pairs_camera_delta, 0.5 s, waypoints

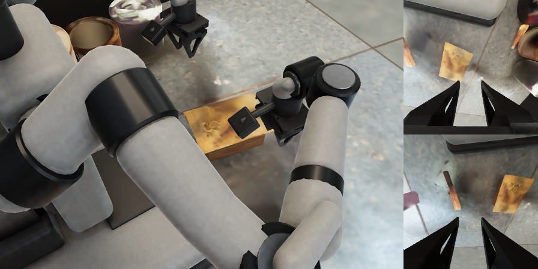R 152 -1 769, 1 58 81, -46 -72 52, 43. L -40 -210 934, 0 63 78, -69 -57 46, 42. Camera 947, -1 -60 -80

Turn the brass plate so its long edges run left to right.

R: position x=+17 y=-17 z=+51 rotation rx=+1.1 ry=+9.0 rz=+10.9 | L: position x=-3 y=+13 z=+19 rotation rx=-2.4 ry=-12.9 rz=-17.5
